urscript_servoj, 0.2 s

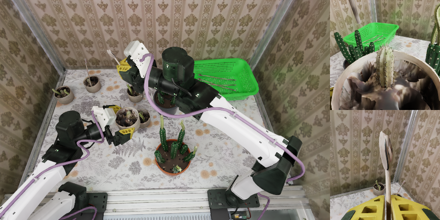R joints 48 91 95 -7 -14 -10, 303 97 453, 46 88 -6, 88 -45 17, 4. L joints -18 48 29 6 42 10, 238 108 254, 48 -86 -17, -87 -48 -1, 83. Camera -91 -12 840, 54 -3 -84, -3 -100 2
servoj([0.8324, 1.5856, 1.6588, -0.1237, -0.2516, -0.1818]) # right
rq_move(244) # right
servoj([-0.3173, 0.8461, 0.5101, 0.1055, 0.7311, 0.1714]) # left
rq_move(28) # left

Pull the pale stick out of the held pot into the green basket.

servoj([0.7652, 1.5885, 1.6671, -0.2735, -0.2485, -0.2689]) # right
rq_move(255) # right
rq_move(57) # left
